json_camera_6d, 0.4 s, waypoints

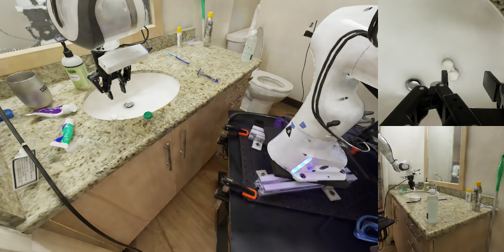R -261 -119 551, -13 63 76, -60 56 -57, 50. Camera 369, 4 -70 -71
{"arm": {"position": [-0.261, -0.119, 0.551], "rotation": [0.788, 0.533, -0.308, -0.602, 0.560, -0.569], "gripper": 0.050}}

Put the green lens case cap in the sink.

{"arm": {"position": [-0.138, -0.089, 0.477], "rotation": [0.495, 0.712, -0.498, -0.864, 0.339, -0.373], "gripper": 0.050}}
